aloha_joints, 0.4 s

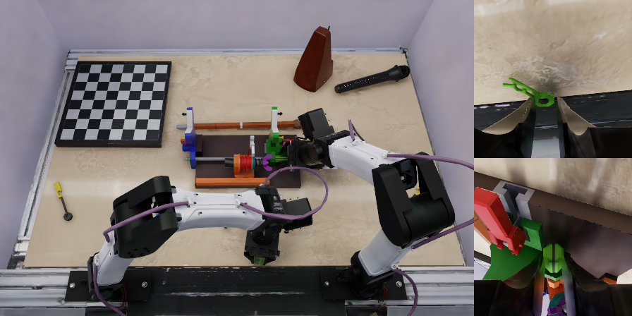R joints 20 93 50 -21 -4 109, 328 -135 38, 36 21 -91, -93 1 -37, 18. L joints -76 118 85 -58 -2 -66, 63 -57 21, 2 2 -100, -17 -99 -3, 21. Camera -165 -13 957, 48 1 -88, 0 -100 -1
[-1.330, 2.065, 1.487, -1.009, -0.029, -1.153, 0.24, 0.354, 1.630, 0.866, -0.373, -0.071, 1.904, 0.20]

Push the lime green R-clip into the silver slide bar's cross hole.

[-1.328, 2.034, 1.535, -1.073, -0.015, -1.151, 0.12, 0.354, 1.630, 0.866, -0.373, -0.071, 1.904, 0.04]
